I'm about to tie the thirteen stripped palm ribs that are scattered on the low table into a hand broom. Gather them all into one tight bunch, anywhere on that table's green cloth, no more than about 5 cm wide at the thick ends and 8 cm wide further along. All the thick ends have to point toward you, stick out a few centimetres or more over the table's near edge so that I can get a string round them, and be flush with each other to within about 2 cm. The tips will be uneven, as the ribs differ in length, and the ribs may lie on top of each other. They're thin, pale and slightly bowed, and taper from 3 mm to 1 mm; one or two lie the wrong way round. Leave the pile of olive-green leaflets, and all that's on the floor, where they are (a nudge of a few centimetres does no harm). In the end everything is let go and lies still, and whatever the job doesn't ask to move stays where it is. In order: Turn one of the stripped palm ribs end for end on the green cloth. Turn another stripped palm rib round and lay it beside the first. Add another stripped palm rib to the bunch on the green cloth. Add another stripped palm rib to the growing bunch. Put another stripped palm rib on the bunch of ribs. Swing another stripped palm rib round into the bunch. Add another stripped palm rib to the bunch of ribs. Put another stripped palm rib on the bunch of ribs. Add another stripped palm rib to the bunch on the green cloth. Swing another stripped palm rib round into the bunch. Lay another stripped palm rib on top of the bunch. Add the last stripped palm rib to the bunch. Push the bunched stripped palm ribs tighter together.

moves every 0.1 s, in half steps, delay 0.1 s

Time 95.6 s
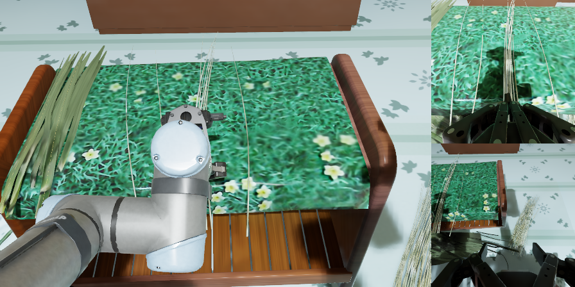C544 R581607344502588547600501495088 L481660390498582557600500504002

hold
hold
hold
hold
L502500500500498500516
L502500500500498500516
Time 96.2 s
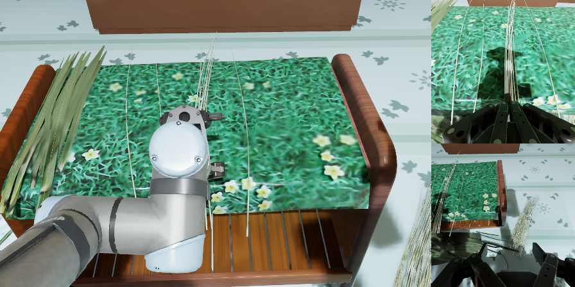C544 R581607344502588547600501495088 L481660390498582557600500504002

L476476472500492500516
L450452441500486500516
L424432413500480500500
L407420394500478500500
L398414384500476500500
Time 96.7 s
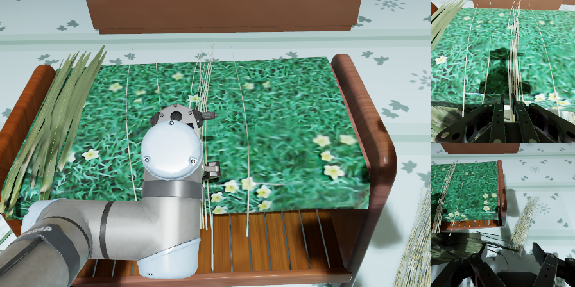C544 R581607344502588547600501495088 L473652381493582557599500511018

L396410379500474500500
L420432405500480500500
L420432405500480500500
L417430401500480500500
L435446422500484500500
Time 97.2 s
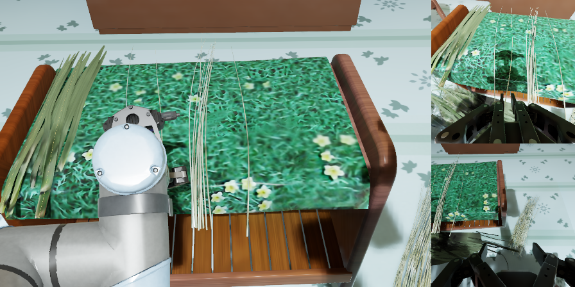C544 R581607344502588547600501495088 L460640366487582556597500522018

L454462443498488500500
L474480466498494500500
L487492483
L493496492
L496498498
